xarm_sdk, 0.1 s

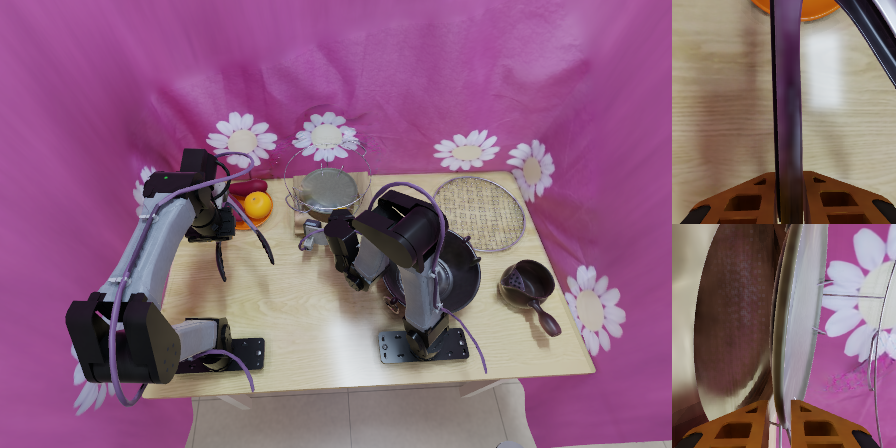R 347 -58 58, 96 4 -28, 28 4 96, 6. L 228 219 166, 25 1 -97, 5 -100 0, 8. Camera -199 -13 848, 54 -4 -84, -5 -100 1
right.set_servo_cartesian([346.5, -57.8, 57.9, 106.5, 1.5, 93.0])
right.set_gripper_position(57)
left.set_servo_cartesian([227.8, 218.9, 165.8, 180.0, -14.3, 2.6])
left.set_gripper_position(69)

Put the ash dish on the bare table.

right.set_servo_cartesian([342.4, -59.5, 59.8, 106.4, 1.1, 92.4])
right.set_gripper_position(33)
left.set_servo_cartesian([227.9, 218.9, 165.7, 180.0, -14.3, 2.6])
left.set_gripper_position(0)
